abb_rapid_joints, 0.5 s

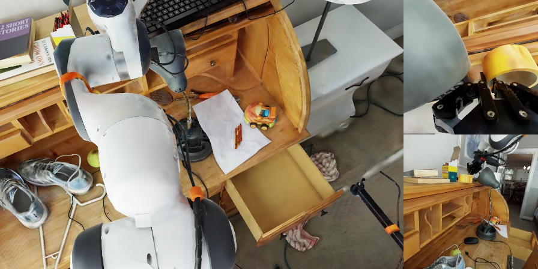R joints -25 11 19 -96 -4 140 1, 751 -89 599, 54 -5 -84, 10 99 1, 13. Camera 32 -61 1311, 46 -16 -87, -33 -94 0
MoveAbsJ [-24.9,10.8,19.5,-96.0,-4.1,140.4,0.9], vmax, fine, tool0;
g_MoveTo 12.8;

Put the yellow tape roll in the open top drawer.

MoveAbsJ [-24.7,9.9,19.1,-96.8,-3.9,140.4,0.6], vmax, fine, tool0;
g_MoveTo 0.0;
